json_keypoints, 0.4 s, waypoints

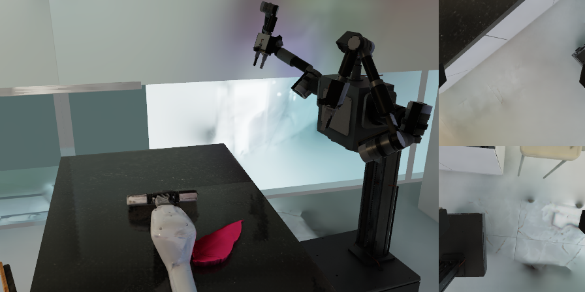R 327 -493 399, 31 -1 -95, -2 -100 1, 82. L 479 411 342, 29 -1 -96, -67 -72 -20, 82. Base. Head 0 40. Camera 1337 1690 812, -32 -88 -34, -94 34 0
{"right": {"points": [290.4, -491.2, 513.3, 328.2, -441.7, 398.8, 326.4, -543.5, 399.5]}, "left": {"points": [444.1, 411.7, 457.0, 445.4, 374.0, 332.2, 513.5, 447.1, 352.4]}, "base": [0.0, 0.0, 0.000], "head": [0.000, 0.698]}

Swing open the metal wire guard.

{"right": {"points": [290.4, -491.2, 513.4, 328.2, -441.7, 398.8, 326.6, -543.5, 399.6]}, "left": {"points": [444.5, 411.8, 457.3, 445.6, 374.0, 332.6, 513.6, 447.0, 352.6]}, "base": [15.7, 11.8, -0.004]}
